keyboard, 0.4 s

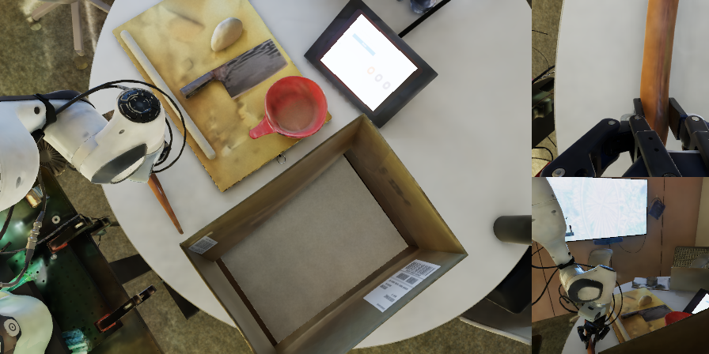R -266 891 129, -24 96 -17, 79 30 53, 27. Camera 933, 5 99 12, 100 -5 0

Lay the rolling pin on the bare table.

> d1 f11 x26
